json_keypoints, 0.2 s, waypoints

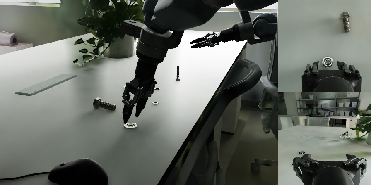R 412 -330 137, 92 26 -29, 27 -96 -1, 103. L 428 217 28, 29 -6 -95, -18 -98 0, 53. Camera 101 953 355, 36 -88 -31, -92 -38 0
{"right": {"points": [301.2, -360.4, 171.7, 395.6, -270.2, 137.8, 428.4, -389.0, 137.1]}, "left": {"points": [392.5, 223.6, 142.4, 421.2, 180.9, 28.0, 434.4, 252.9, 27.8]}}

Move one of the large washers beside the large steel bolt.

{"left": {"points": [393.5, 225.1, 142.6, 422.5, 183.1, 28.1, 435.2, 254.1, 28.0]}}
